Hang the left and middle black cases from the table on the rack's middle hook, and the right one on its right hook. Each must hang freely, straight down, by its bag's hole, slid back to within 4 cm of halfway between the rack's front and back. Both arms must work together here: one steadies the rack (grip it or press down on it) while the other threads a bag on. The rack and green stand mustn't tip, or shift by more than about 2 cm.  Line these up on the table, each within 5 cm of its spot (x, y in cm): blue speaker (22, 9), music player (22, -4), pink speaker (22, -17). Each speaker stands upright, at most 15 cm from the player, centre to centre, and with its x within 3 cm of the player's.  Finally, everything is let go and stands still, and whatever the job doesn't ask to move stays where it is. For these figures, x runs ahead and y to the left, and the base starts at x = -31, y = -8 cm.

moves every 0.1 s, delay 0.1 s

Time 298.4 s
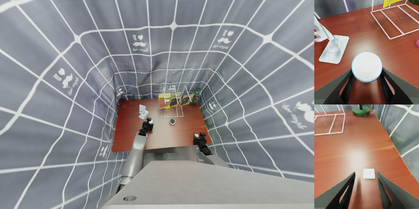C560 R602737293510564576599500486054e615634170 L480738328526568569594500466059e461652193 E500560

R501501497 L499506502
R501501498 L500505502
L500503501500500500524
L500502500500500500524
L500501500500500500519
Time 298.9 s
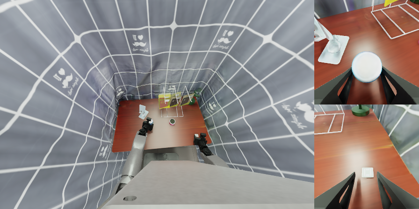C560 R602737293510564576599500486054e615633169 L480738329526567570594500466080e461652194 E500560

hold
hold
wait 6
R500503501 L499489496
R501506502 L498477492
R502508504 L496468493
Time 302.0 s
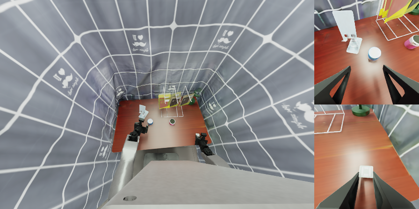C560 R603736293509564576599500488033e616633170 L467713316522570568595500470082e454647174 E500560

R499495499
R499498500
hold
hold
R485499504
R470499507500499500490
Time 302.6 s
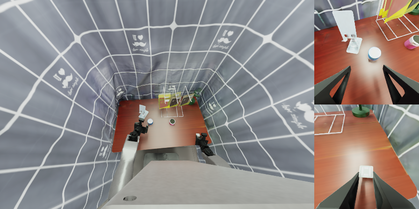C560 R602736292511565575599499487033e615633169 L467713316522570568595500470082e454647174 E500560

R459498509
R467497510
R471496511501499501490
R470497511501498500490
R463497512501498500490
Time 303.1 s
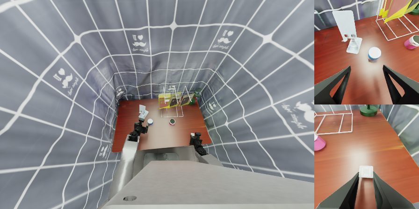C560 R587736295508565576599499490033e610636170 L467713316522570568595500470082e454647174 E500560

R471497511
R468498509500498501490
R467498510
R462497513501498500490e477512506
R472496512e481509504
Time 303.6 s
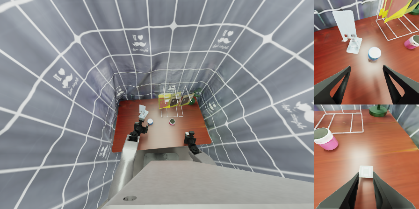C560 R572735299506564576600499493033e604640173 L467713316522570568595500470082e454647174 E500560

R469498509
R466499508499498500490
R463499510
R472496511
R471496512501499501490
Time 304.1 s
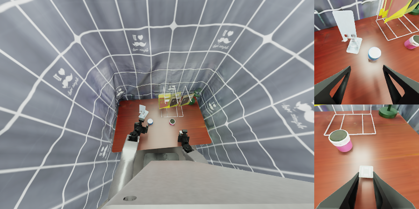C560 R557735301504565576600500495033e595644176 L467713316522570568595500470082e454647174 E500560

R468498511501498500490
R463498513
R473497512
R471497513500498501490
R469498514
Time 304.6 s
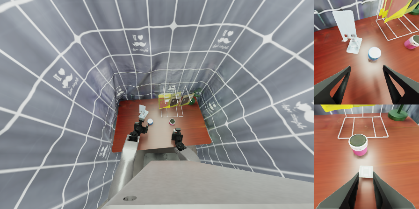C560 R543735305502565576600500498033e587647180 L467713316522570568595500470082e454647174 E500560

R466498518500498500490e474509515
R475497515
R471497515
R470498518501499500490
R467498523500498500490
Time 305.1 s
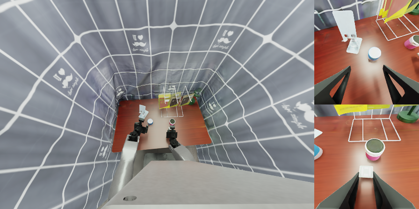C560 R532736310501565576600499499033e580650185 L467713316522570568595500470082e454647174 E500560

R477495520
R487494512e498503511 Le500500501
R486497514
R491500510e501503515 Le500500501
R484499518501499499490
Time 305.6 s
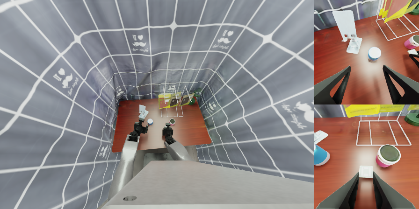C560 R524736315500566575600499500033e575652192 L467713316522570568595500470082e454647174 E500560

R475494528
R482495525
R488494515e497502514 Le500500500
R486499513
R483506515500498500490
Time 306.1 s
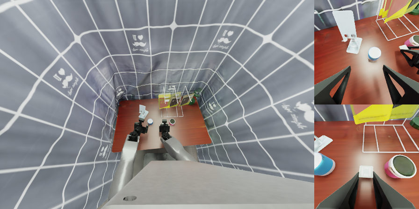C560 R515736323499565576600499502033e570653201 L467713316522570568595500470082e454647174 E500560

R484508518
R486498518
R488500512
R492508505
R495513501
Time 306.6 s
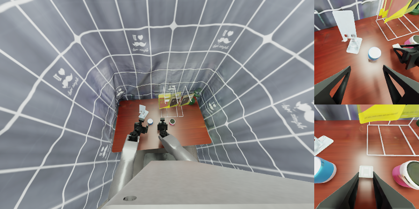C560 R512739328499565576600499502033e567653207 L467713316522570568595500470082e454647174 E500560

R495510501
R494506503
R494503506
R496503506
R496504504
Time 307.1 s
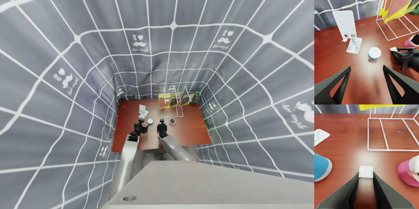C560 R511743328499565576600499502033e565653208 L467713316522570568595500470082e454647174 E500560

R497503503
R497502502500499500525
R498501501500499500525
R498501501499499501518
R497501500
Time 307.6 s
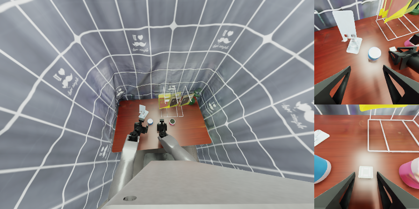C560 R511744328499564577600499502056e564653209 L467713316522570568595500470082e454647174 E500560

R497501501
R498501500
R498501500
hold
hold
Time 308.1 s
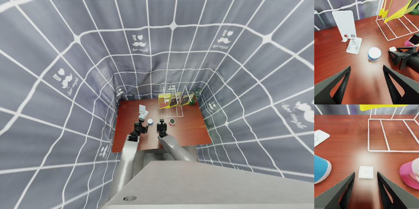C560 R511744328498564577600500502056e565653209 L467713316522570568595500470082e454647174 E500560

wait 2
Re504500504 Le500500500
R499484495
R499484495e515500495 Le500500501
R501471492
R507466489
R510454490
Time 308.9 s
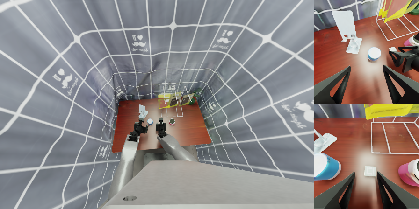C560 R509734326496565576600500504056e570653207 L467713316522570568595500470082e454647174 E500560

R512450498
R516449504
R513467505
R508487502
R504500499
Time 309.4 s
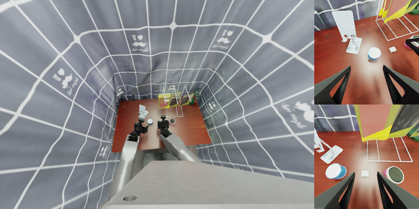C560 R513716327497565576600501504056e577653201 L467713316522570568595500470082e454647174 E500560

R502501498
hold
hold
hold
hold
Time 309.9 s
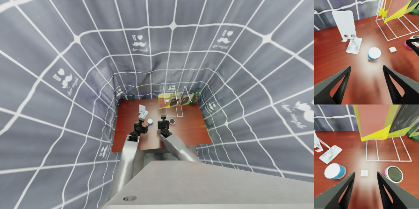C560 R513716326497565576600500504056e577653200 L467713316522570568595500470082e454647174 E500560

hold
hold
hold
hold
hold
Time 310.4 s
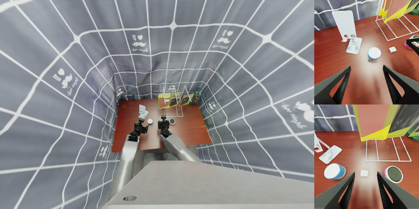C560 R513716326497565576600500503056e577653200 L467713316522570568595500470082e454647174 E500560

hold
hold
hold
hold
hold
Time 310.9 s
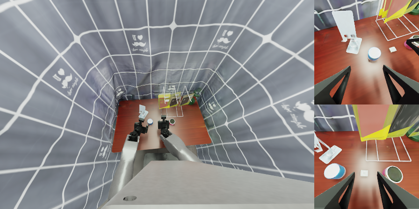C560 R513716326497565576600500503056e577653200 L467713316522570568595500470082e454647174 E500560

done
